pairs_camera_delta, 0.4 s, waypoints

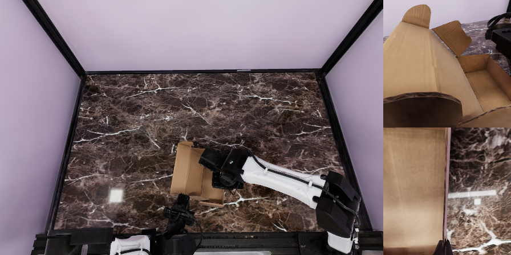R 121 205 847, 1 43 90, 99 11 -7, 2. L -19 227 793, 28 -75 60, 96 28 -9, 3. Camera 908, -1 -42 -91

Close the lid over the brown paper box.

R: position x=+0 y=+0 z=+0 grip=-1 | L: position x=+17 y=-4 z=-16 rotation rx=+0.4 ry=+2.6 rz=+0.4 grip=-1
